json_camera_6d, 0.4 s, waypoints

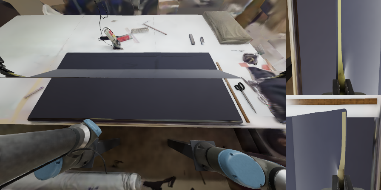R 633 -93 356, 1 43 90, -1 90 -43, 9. L -621 -102 370, 2 42 91, 1 -91 42, 9. Camera 650, -1 -43 -91
{"right": {"position": [0.633, -0.093, 0.356], "rotation": [1.000, 0.001, -0.011, -0.005, 0.904, -0.428], "gripper": 0.009}, "left": {"position": [-0.621, -0.102, 0.370], "rotation": [-1.000, -0.001, 0.017, 0.008, -0.906, 0.424], "gripper": 0.009}}

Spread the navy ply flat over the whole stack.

{"right": {"position": [0.634, 0.017, 0.427], "rotation": [1.000, 0.000, -0.013, -0.006, 0.905, -0.425], "gripper": 0.000}, "left": {"position": [-0.621, 0.008, 0.442], "rotation": [-1.000, -0.002, 0.015, 0.008, -0.906, 0.424], "gripper": 0.000}}
